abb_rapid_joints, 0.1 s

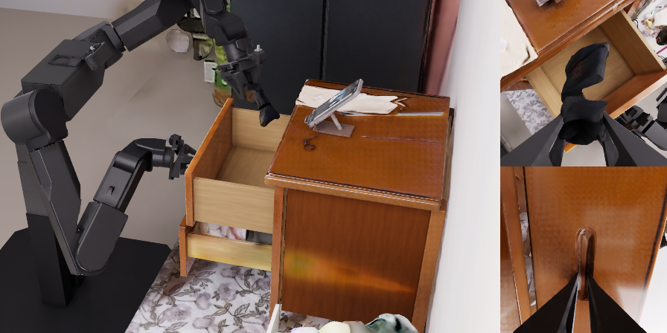R joints -26 18 54 -131 41 40 68, 492 -17 354, 97 21 -14, 13 3 99, 14. L joints 119 -32 -101 102 115 32 -64, 588 77 529, 35 -25 -90, -58 -82 0, 43. Torso joints 169. Base. Camera 1042 -1726 1509, -20 81 -55, 97 24 0
T_ROB_R: MoveAbsJ [-26.2,18.3,53.6,-131.2,40.7,39.5,68.0], vmax, fine, tool0;
T_ROB_R: g_MoveTo 13.6;
T_ROB_L: MoveAbsJ [118.9,-32.1,-101.3,102.2,114.6,32.4,-64.0], vmax, fine, tool0;
T_ROB_L: g_MoveTo 43.3;
Set_torso [168.6];
Set_base [0.0,0.0,0.0];

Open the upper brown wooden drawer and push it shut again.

T_ROB_R: g_MoveTo 26.0;
T_ROB_L: MoveAbsJ [115.5,-32.2,-101.7,104.1,112.9,34.4,-61.2], vmax, fine, tool0;
T_ROB_L: g_MoveTo 0.0;
